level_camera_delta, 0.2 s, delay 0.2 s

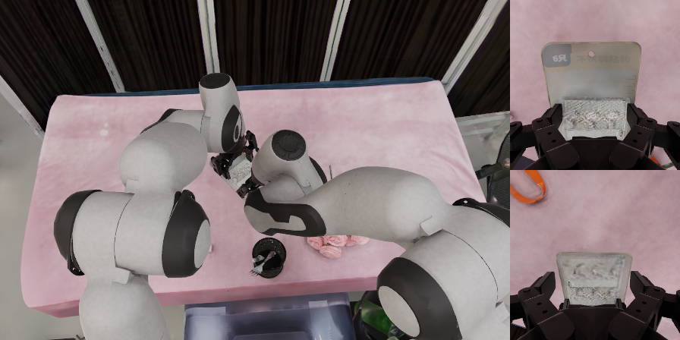R -5 1008 503, -20 95 23, -75 0 -66, 85. L -59 1035 564, 12 98 -14, 75 0 66, 75. Camera 1158, -1 88 47, 100 1 0

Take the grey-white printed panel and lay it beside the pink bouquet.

R499501501500500500500 L501502502501500500490
